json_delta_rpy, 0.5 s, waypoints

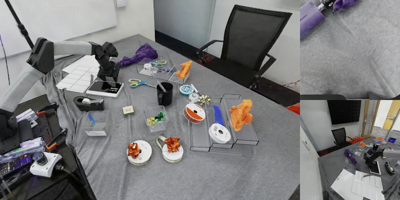R 536 138 14, 30 25 -92, 64 -77 0, 74. Camera 269 -727 623, 40 63 -67, 81 -58 -6

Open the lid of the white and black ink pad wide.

{"arm": {"position": {"x": -70.1, "y": -51.3, "z": 1.5}, "rotation": {"roll": -10.1, "pitch": 13.5, "yaw": 4.7}}}
